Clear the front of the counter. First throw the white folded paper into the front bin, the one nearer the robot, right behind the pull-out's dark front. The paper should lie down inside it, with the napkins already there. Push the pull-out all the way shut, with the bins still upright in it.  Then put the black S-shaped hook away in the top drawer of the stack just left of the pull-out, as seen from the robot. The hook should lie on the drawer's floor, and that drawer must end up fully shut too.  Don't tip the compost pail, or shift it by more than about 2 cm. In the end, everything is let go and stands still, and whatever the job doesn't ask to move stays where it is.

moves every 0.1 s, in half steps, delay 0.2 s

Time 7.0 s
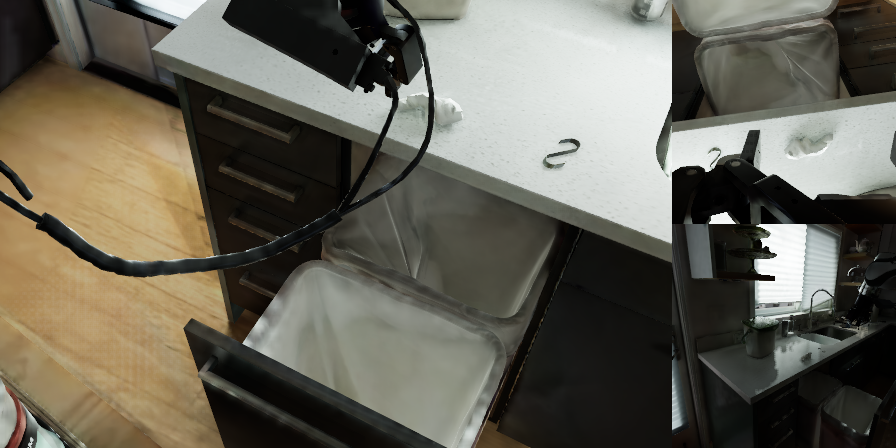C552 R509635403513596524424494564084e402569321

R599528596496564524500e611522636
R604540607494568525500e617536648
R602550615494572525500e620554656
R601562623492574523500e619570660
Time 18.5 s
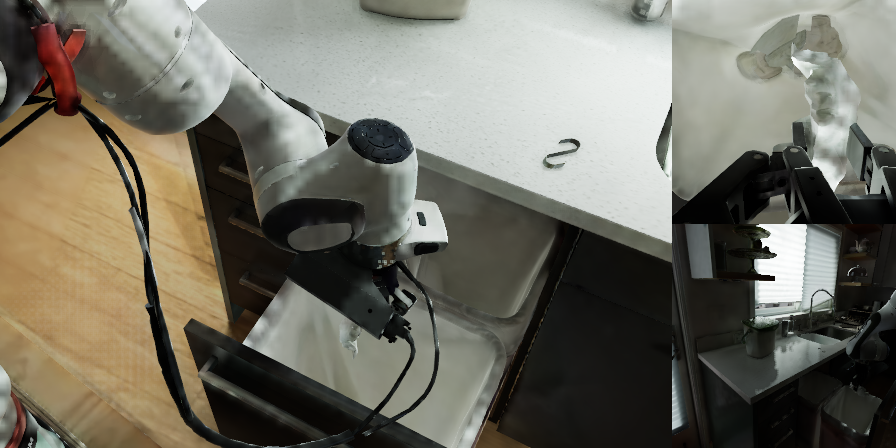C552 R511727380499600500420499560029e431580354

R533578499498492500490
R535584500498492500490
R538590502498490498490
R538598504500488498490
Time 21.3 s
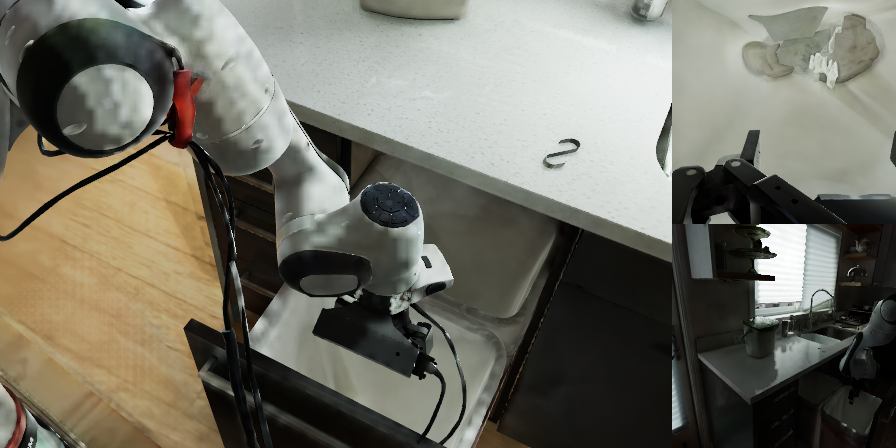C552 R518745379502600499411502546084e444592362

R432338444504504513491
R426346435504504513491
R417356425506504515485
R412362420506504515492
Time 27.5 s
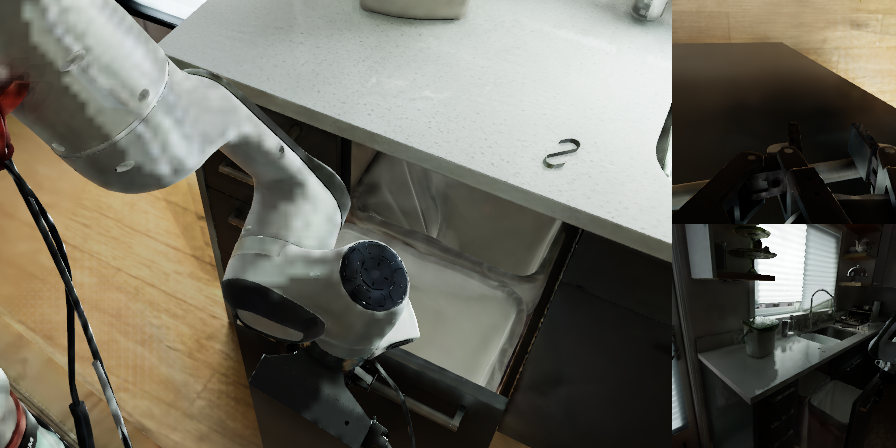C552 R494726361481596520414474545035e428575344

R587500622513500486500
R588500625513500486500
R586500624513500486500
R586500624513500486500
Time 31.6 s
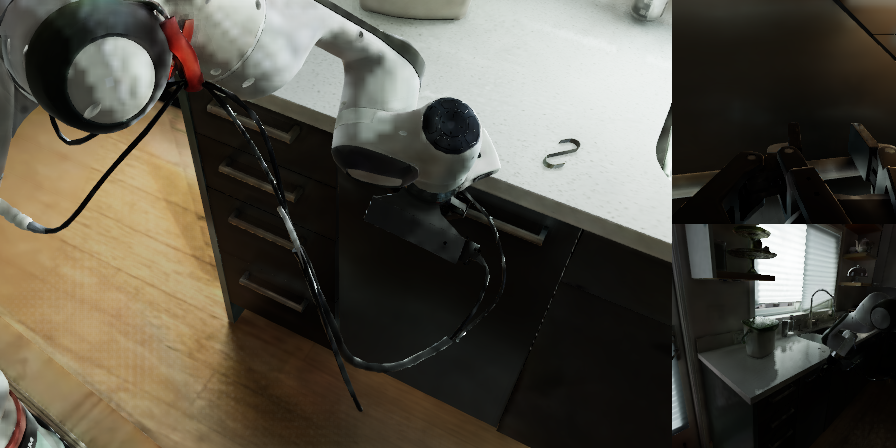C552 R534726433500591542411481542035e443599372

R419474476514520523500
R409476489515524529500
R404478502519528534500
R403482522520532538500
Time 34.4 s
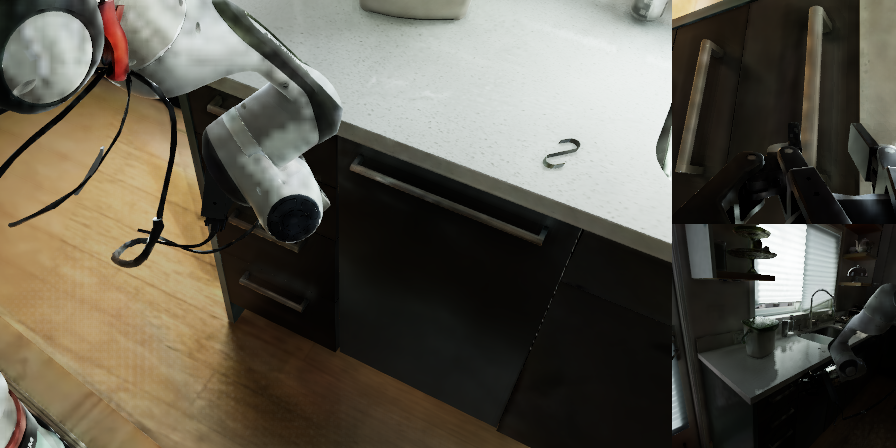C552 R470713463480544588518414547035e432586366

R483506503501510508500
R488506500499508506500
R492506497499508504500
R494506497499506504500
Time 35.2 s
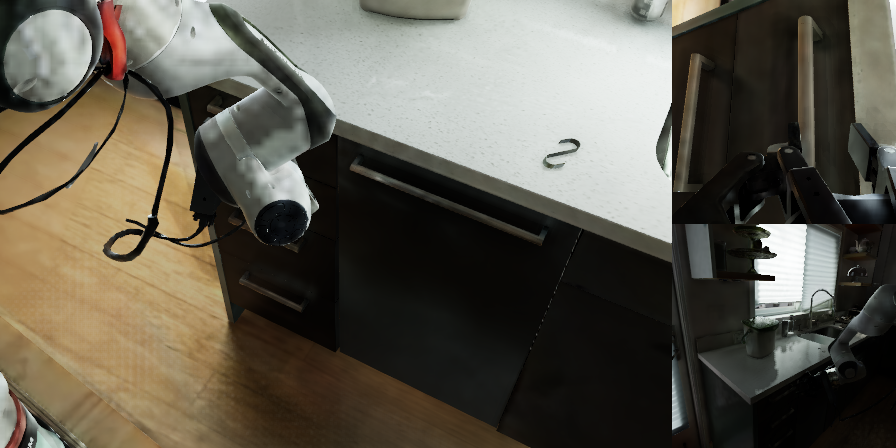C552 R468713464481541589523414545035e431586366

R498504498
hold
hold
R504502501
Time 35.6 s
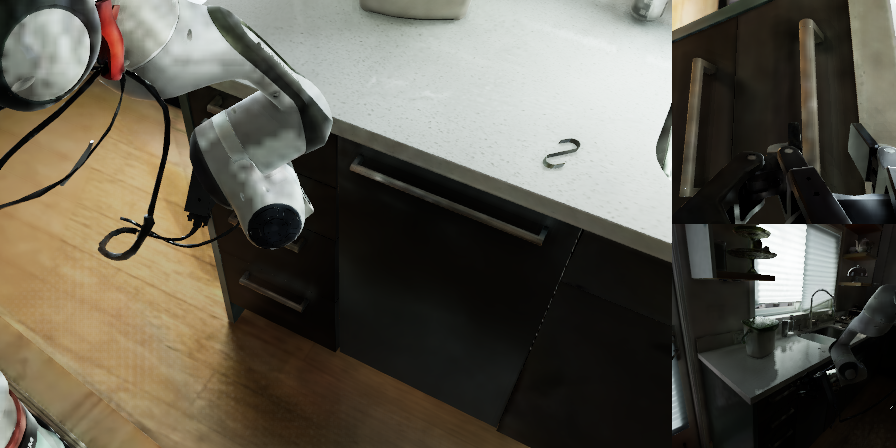C552 R467714463482541589525414545035e431585366

hold
hold
hold
hold
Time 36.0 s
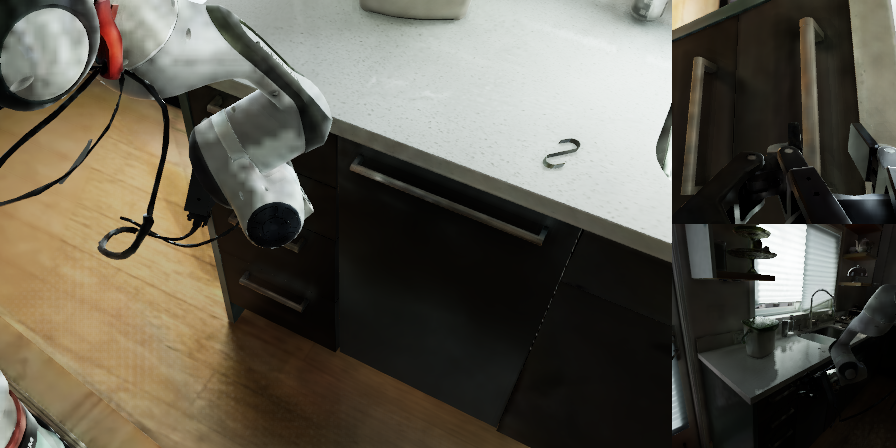C552 R467714463483542589525415545035e431585366

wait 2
R505508507500496498500
R510516512
R506524527
R501532541
R498540550
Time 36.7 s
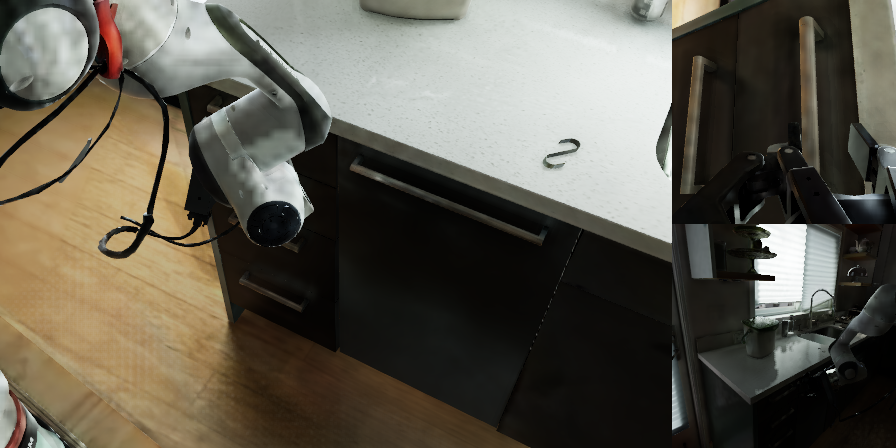C552 R467713464483542589525414545035e431586366

R497544554
R500542549
R503538541
R507532530
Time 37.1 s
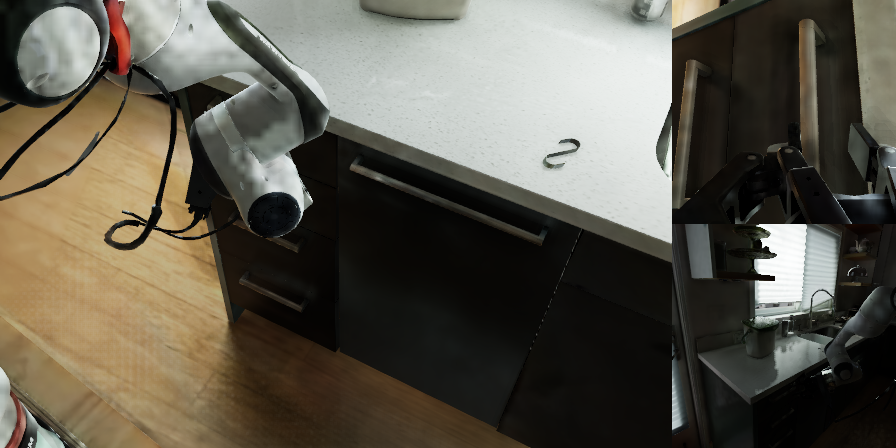C552 R465716470481542589524414546035e431588370

R508528522
R510522514500498500466
R510520510500498500466
R509518508500498500469
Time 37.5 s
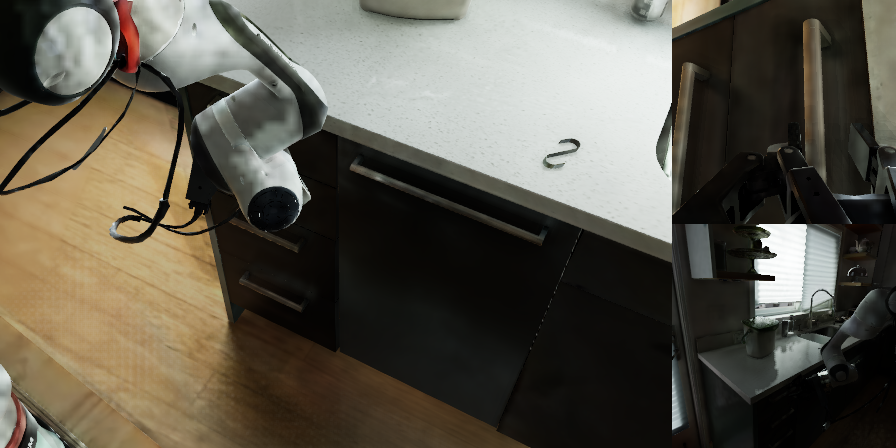C552 R465718473481542589524415546032e432590372

R509518508500498500477
R509514510500498500486
R511506508502498498492e507510507
R510506510
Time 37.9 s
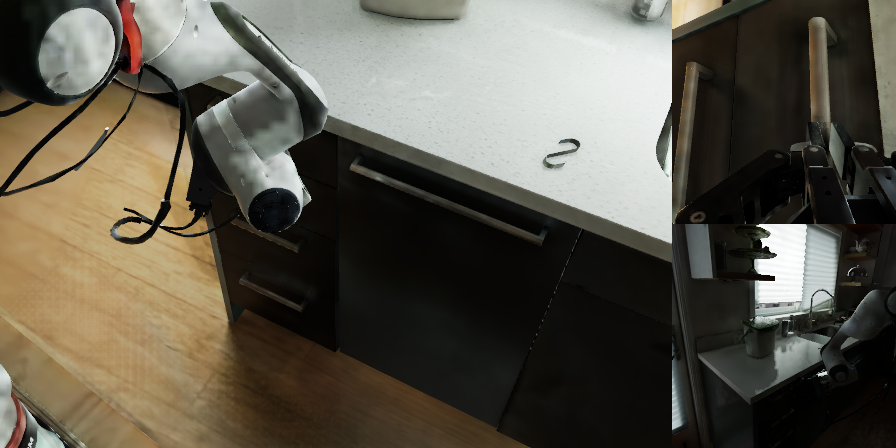C552 R465719472481543588525415547005e432590372

R512506510
R512506510
R512506510
R512506510
R512506510
R512506510
R512506510
R506506499
R502506486
R488506461
R476506437
R462502414
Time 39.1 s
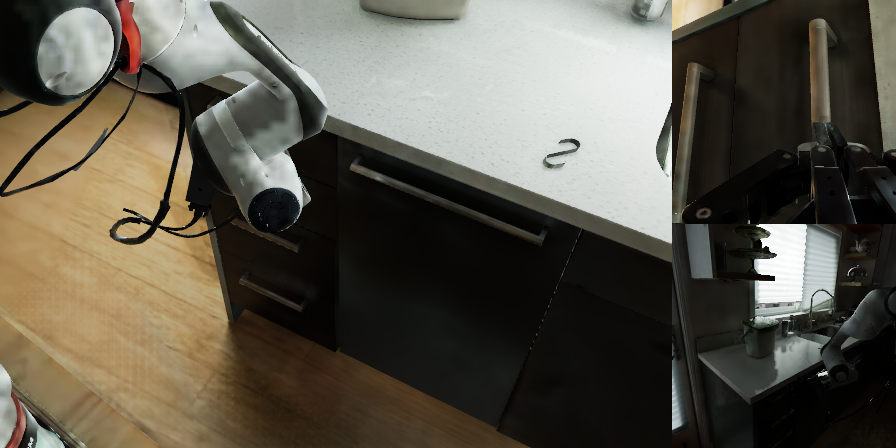C552 R465719471481543588525415547001e432590371

R456490403
R460480414509500497500
R458474412509500497500
R456472411509500497500
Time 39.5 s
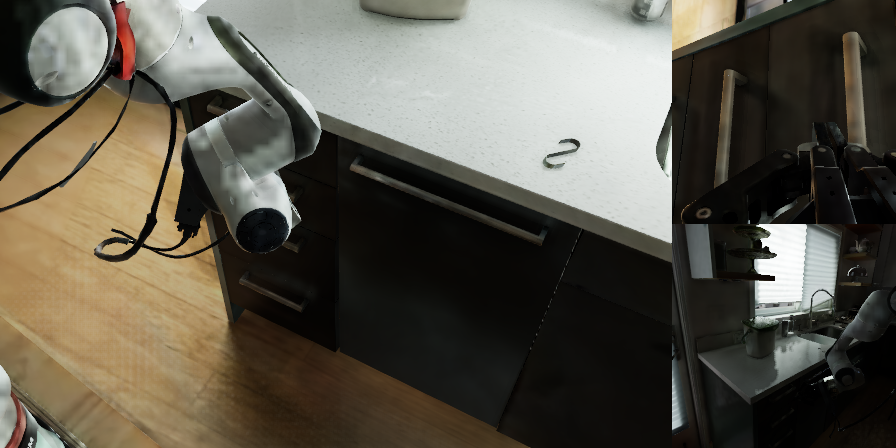C552 R459723460481546587525417549001e431587368

R461472420509498497500
R458472416511500498500
R456474413511500498500
R458476422511500498500
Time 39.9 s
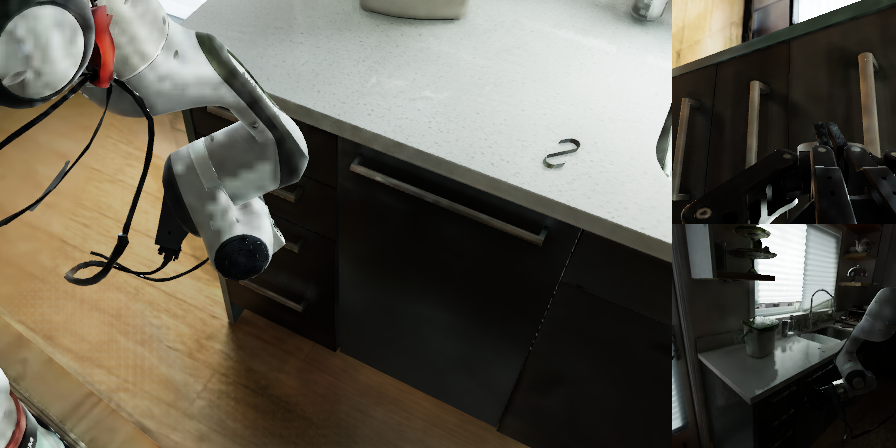C552 R455722450481546587525417550001e429584364

R462474425511500498500
R465474433511500498500
R470474440511498498500
R472474449511498498500
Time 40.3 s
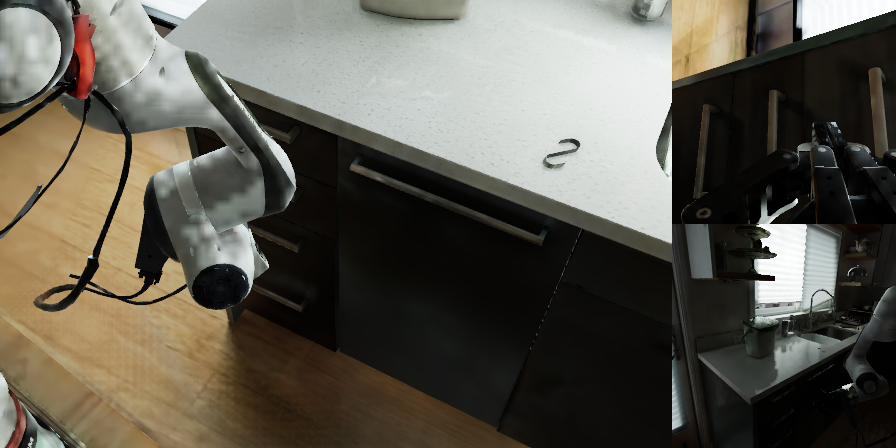C552 R449722439481546587525417549001e428581360

R476474459511498498500
R480476464509498497500
R481476468509496497500
R483478471509496497500
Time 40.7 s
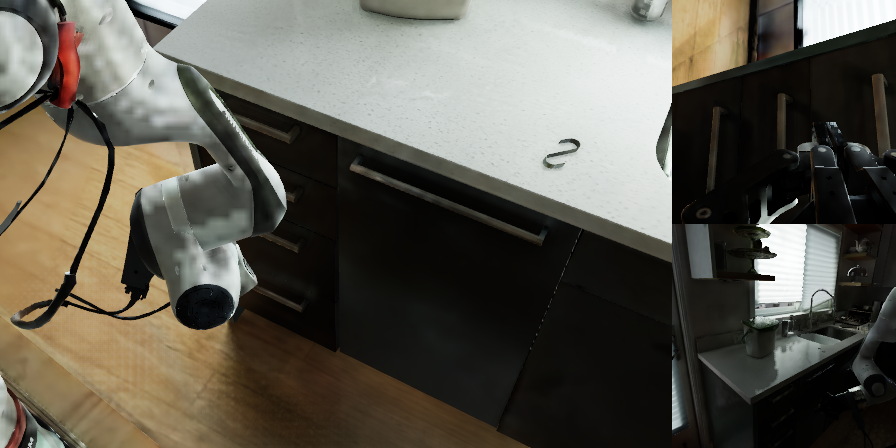C552 R447722434482545587526417549001e427579358

R482478473509496497500
R482478473511496498500
R482478473511496498500
R484480475511496498500
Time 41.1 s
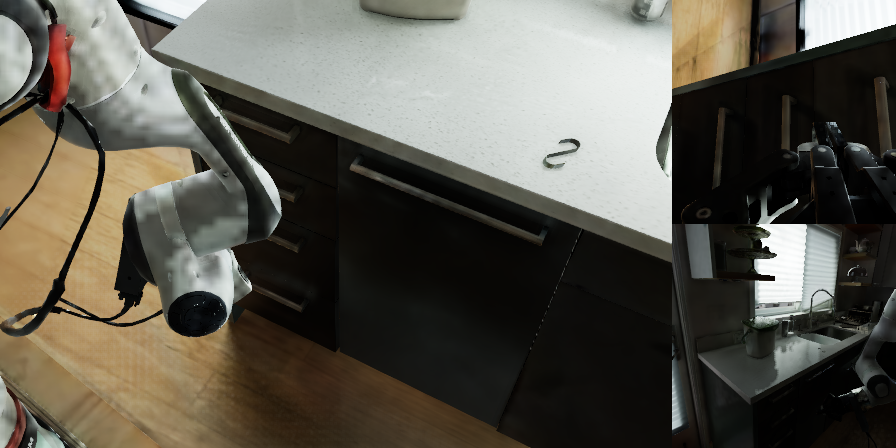C552 R445722432482546587525417549001e426579356

R487480480509496497500
R490480486509496497500
R491478490509496497500
R491480490509496497500
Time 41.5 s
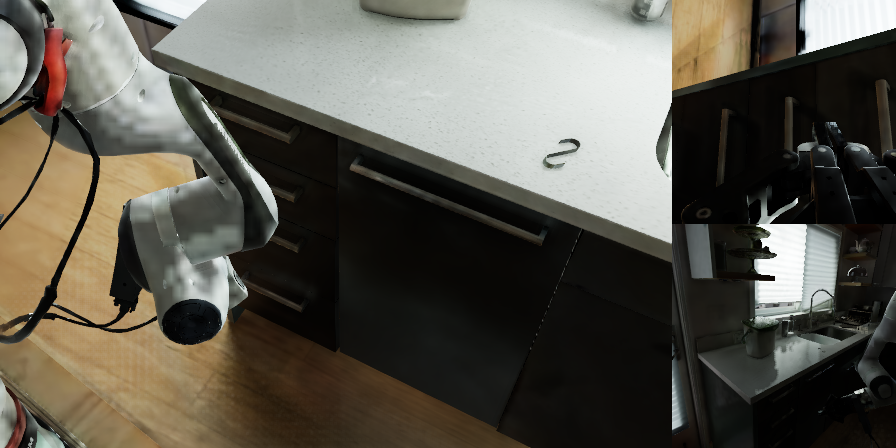C552 R444722430482546587525417549001e426578355

R491480490508496499500
R493484491508498499500
R497488491506500499500
R499492496
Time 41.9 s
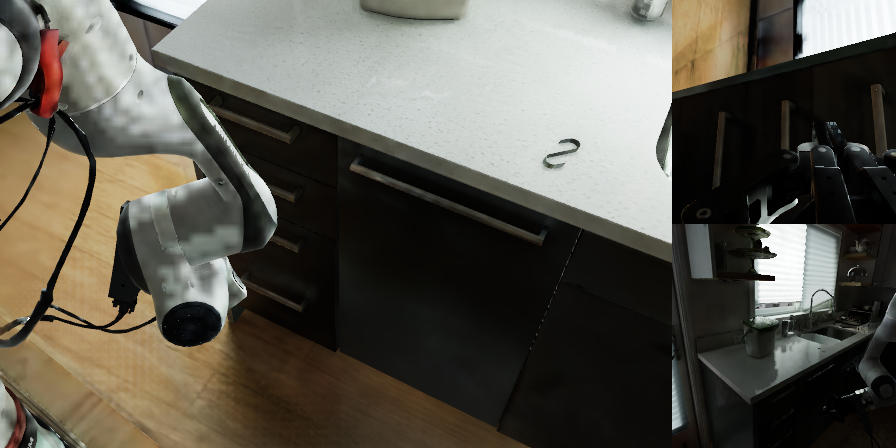C552 R443720429481543588524415547001e425578354

hold
hold
hold
R500504502
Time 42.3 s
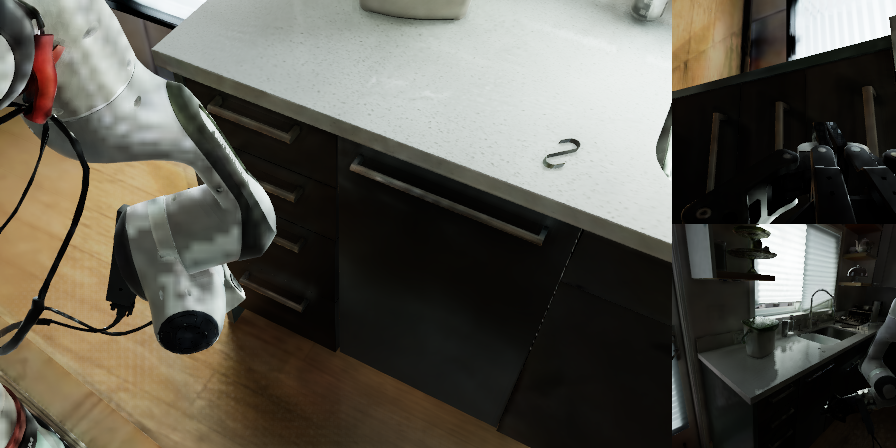C552 R443719428481542589524414545001e425577353

R500504502
R500504502
R513502520500500500514
R524500537
R540496562500500500509
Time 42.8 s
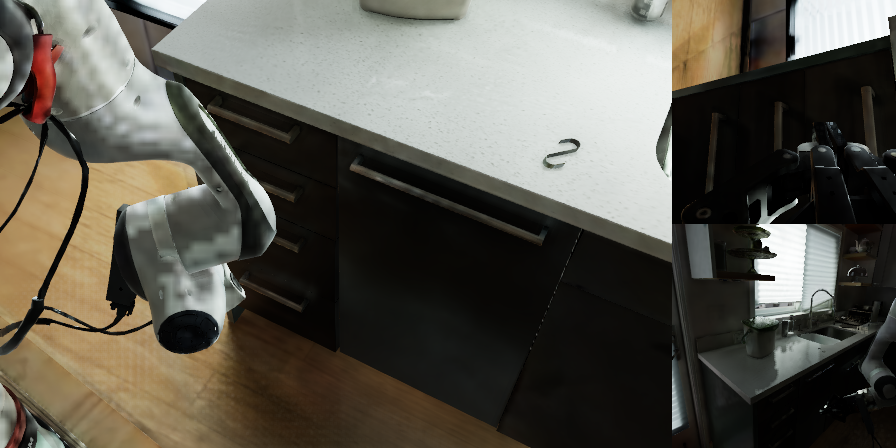C552 R444718429481542589523414545007e425577353

R551498580
R549504583495500503500
R550514588493500505507
R552520590491502505507
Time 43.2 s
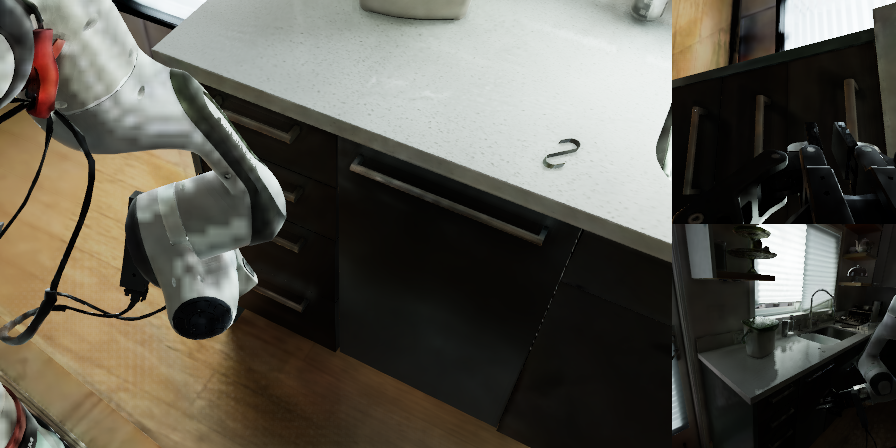C552 R450714436482539590522412542012e425578354

R552522588489502504505
R554524588489502504508
R551524584491502505508
R546524577491502505506
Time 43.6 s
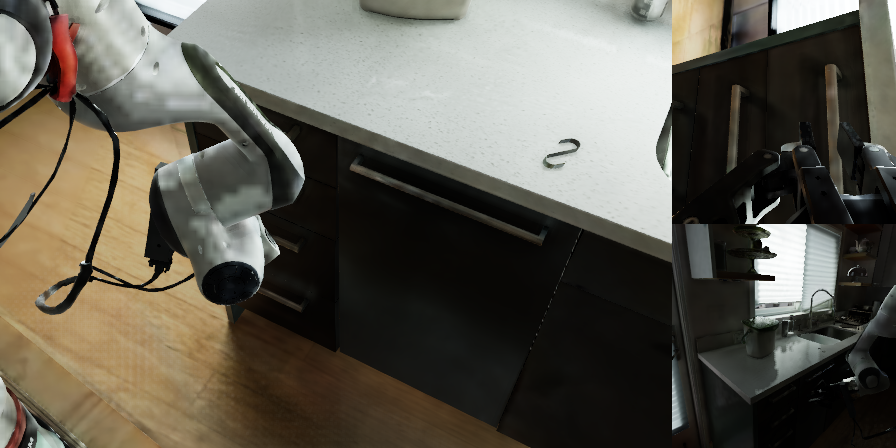C552 R456713447482539590522412542021e427580358

R540526566491502505500
R528528549491502505500
R523528542491502505500
R518526538491502503500
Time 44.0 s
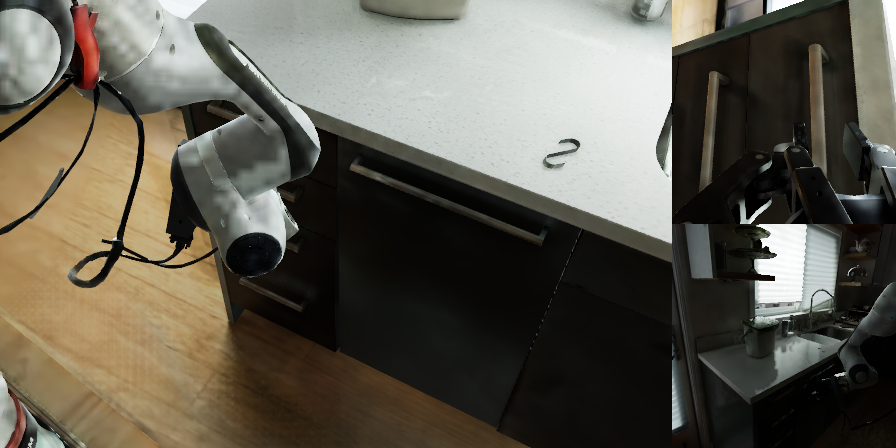C552 R463712456482539590523412542027e429582362

R516524535491502503500
R516522535491502503500
R514522535491502505500
R515522533491502505500
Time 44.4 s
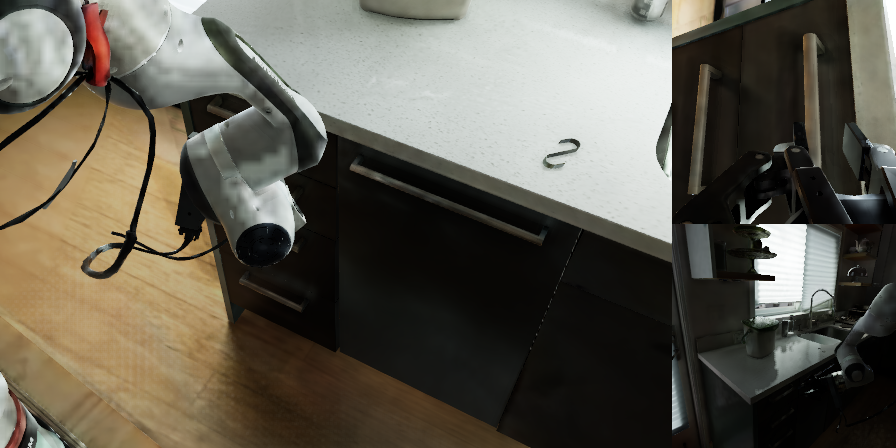C552 R465712459482539590523412542027e430583363

R515524533491500505500
R511524528491500503500
R508524524491500503500
R505526519491502503500
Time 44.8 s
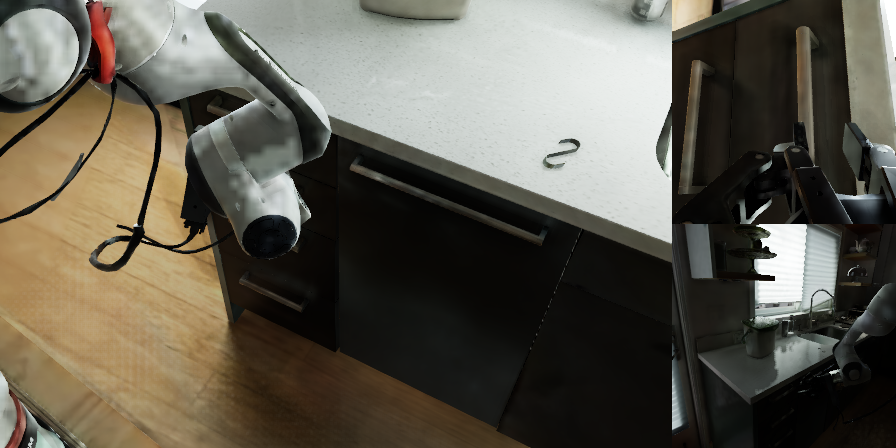C552 R466712461482539590523412542027e430584364

R503524517491502505500
R501524516491502505500
R501524516491502503500
R501520516493500503500
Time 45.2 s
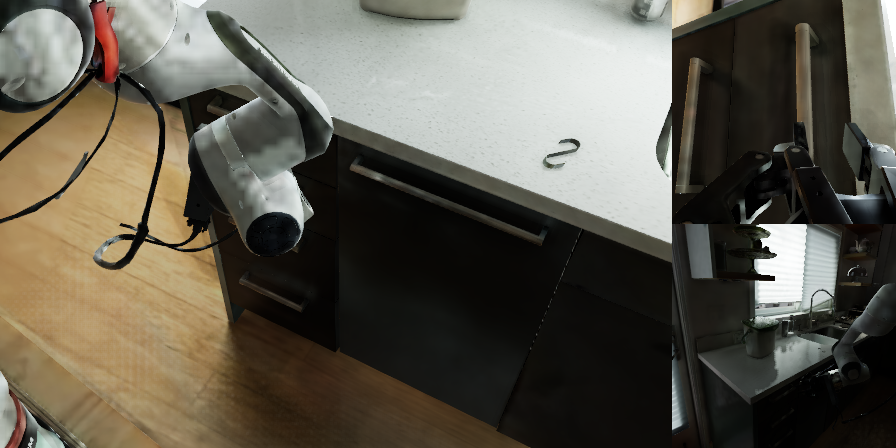C552 R467713462482540590524413543027e431585365

R500514512
R503508507
R504504499
R503500496
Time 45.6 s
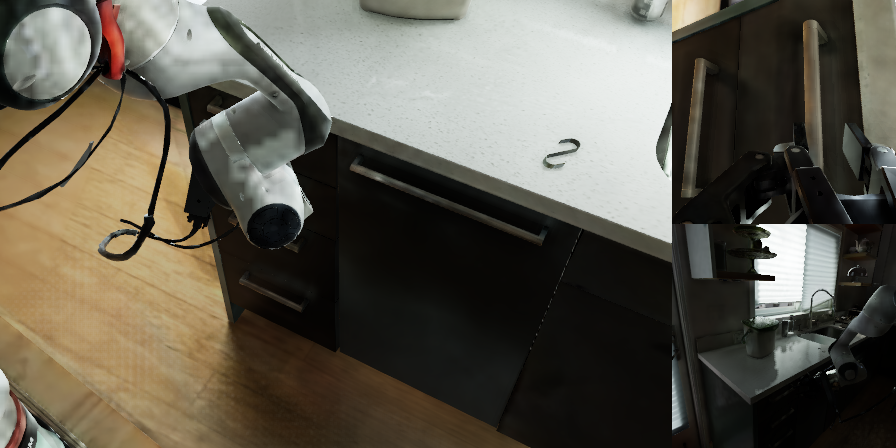C552 R467715464482542589525414546027e431586367

R501496496
R501496496
R501494496
R498504514
R493512529
R490520545
R488528557
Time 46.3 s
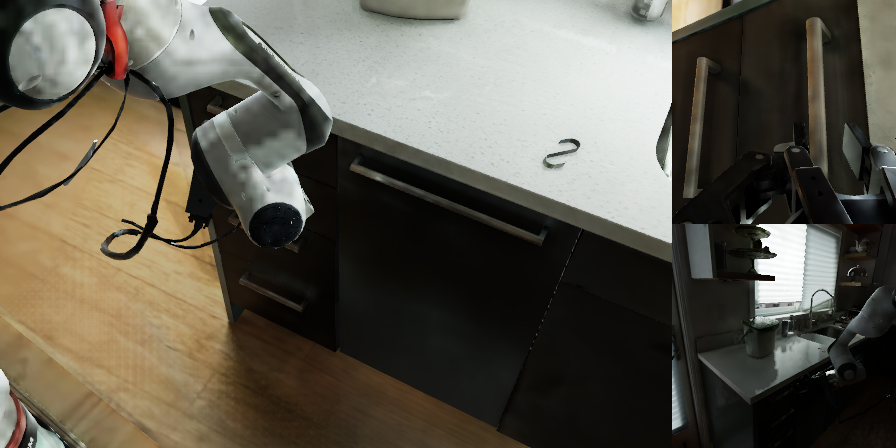C552 R467715465481542589524414546027e431587368

R490532561
R492532559
R496528550
R497522540
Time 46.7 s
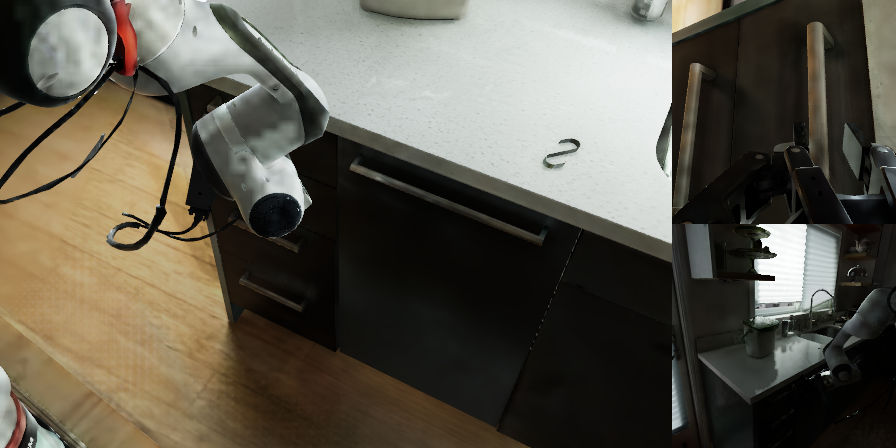C552 R464719472480542588524415546027e432590371

R501516529
R502512523
R503508517500506498473
R502506513500506498473
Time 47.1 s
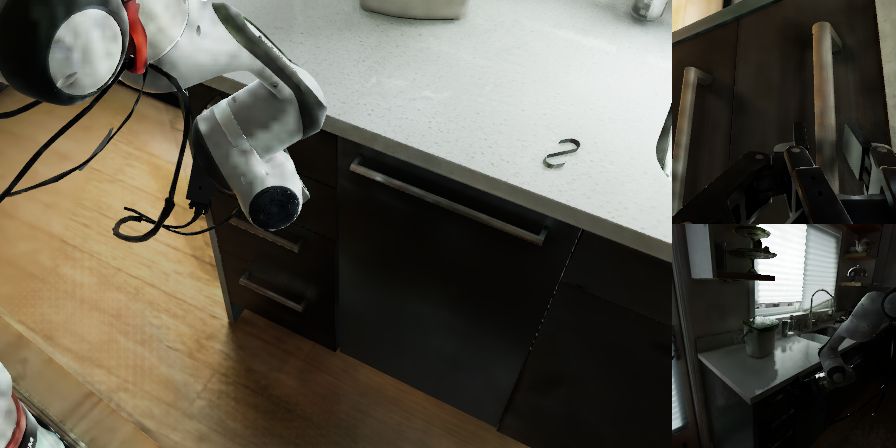C552 R464721475480542588524415546027e433592374

R500504510500504498476
R499506508500504498485
R499506506500504498486
R499506506500504498486
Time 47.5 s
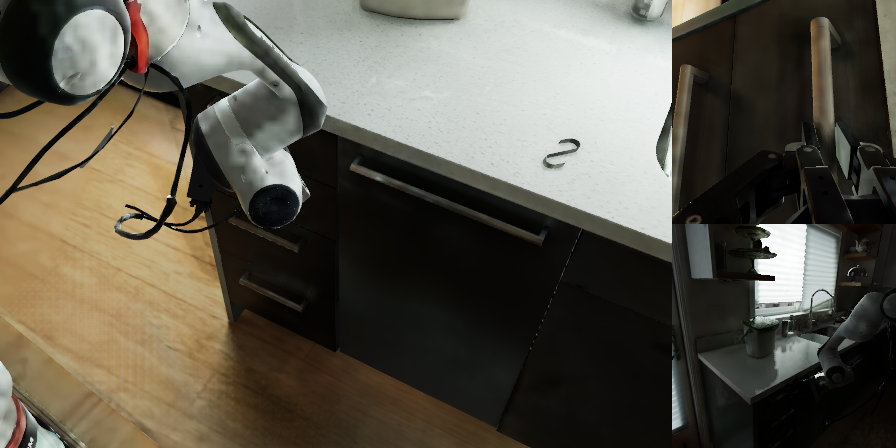C552 R464721476481542589524415546015e433593374

R499506508
R499506506
R499506506
R499506506
R493506495
R487504484
R474504459
R460504434
R446504410
R436504388
R437504392
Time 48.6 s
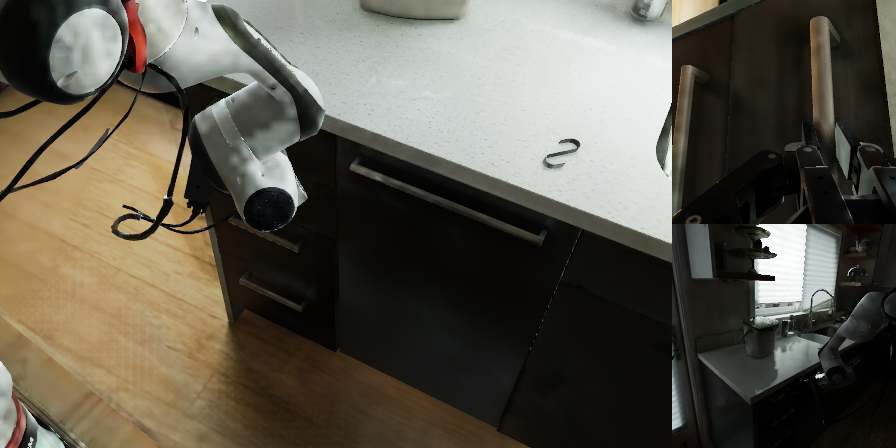C552 R463721474483542589525414545015e432591373

R434504385
R433504383
R439504394
R438504390
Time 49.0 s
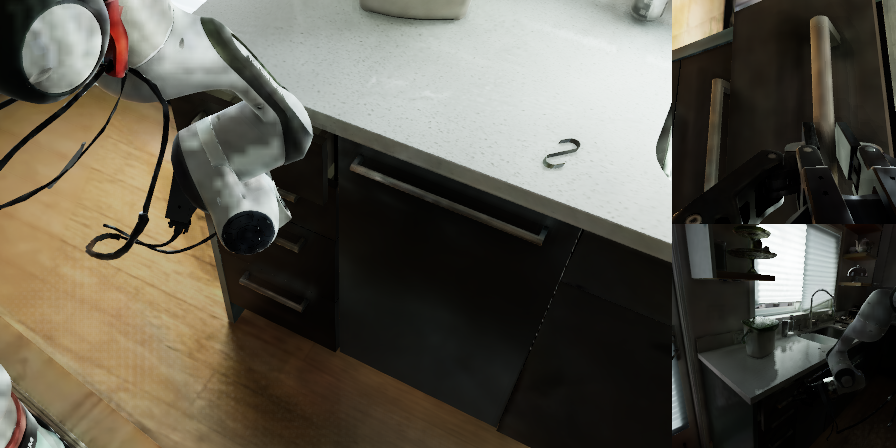C552 R457720463483542589525414545015e430587369

R436504388
R440504397
R442504399
R447504406
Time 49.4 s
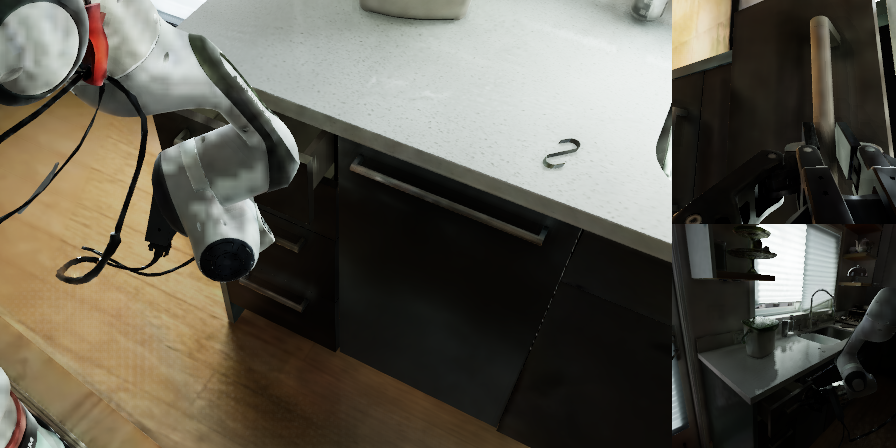C552 R450720451482542589525415546015e428583364

R452504415
R457504422
R462504435
R465504441
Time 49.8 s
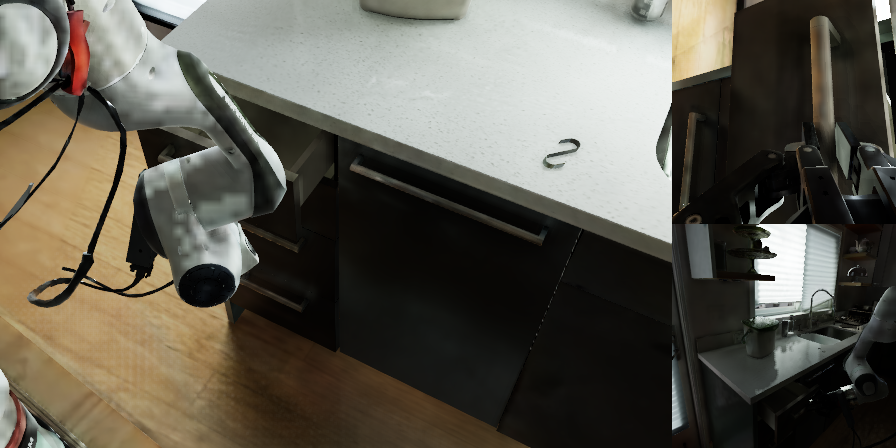C552 R446720443482542589525415546015e427581361

R469504446
R470504448
R472504451
R472504451
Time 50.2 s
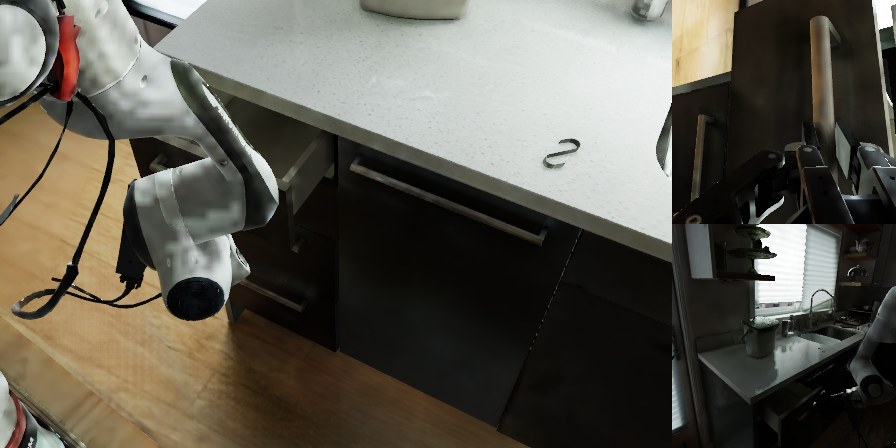C552 R444720440482542589525415546015e426580359

R472504451
R473504455
R476504459
R478504464
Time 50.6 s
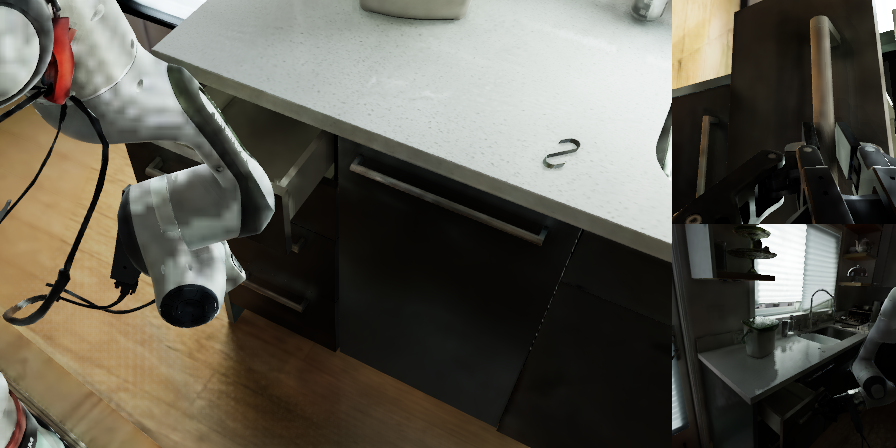C552 R443720437483542589525415546015e426579358

R479504466
R481504468
R481504468
R481504468
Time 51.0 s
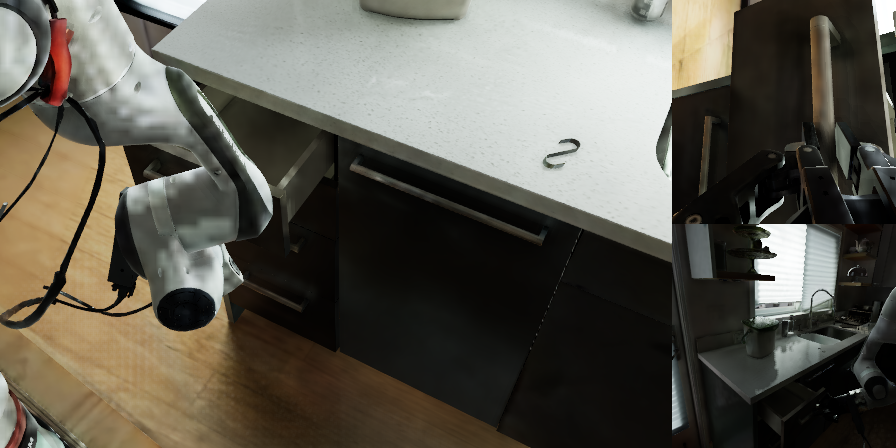C552 R443720437483542589525415546015e425579358

R481504468
R481504468
R481504468500498500520
R481504468500498500520
R481504468500498500520
R486500475502500498511
R491494482
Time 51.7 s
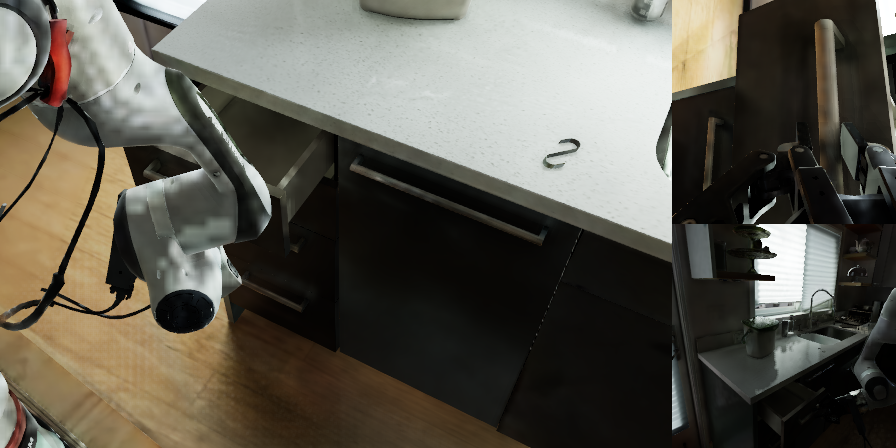C552 R441722434482543588525415547033e425579358

R494492489
R496494489
R495494491
R497494495
